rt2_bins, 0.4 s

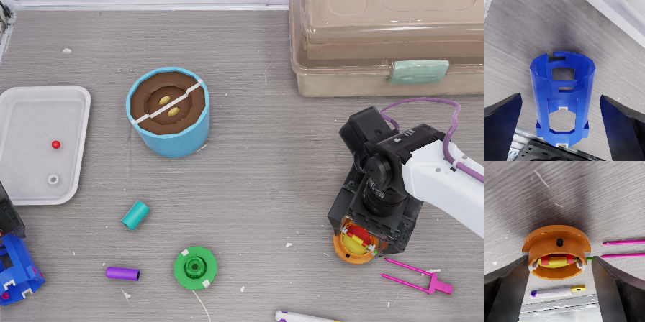R 248 -151 35, 1 0 -100, -45 -89 0, 70. L 217 447 69, 21 15 -97, 56 -83 -1, 89. Camera 0 8 856, 42 4 -90, 2 -100 -4

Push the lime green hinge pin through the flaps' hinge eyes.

0 129 130 128 128 129 128 114 128 128 128 128 128 128 1
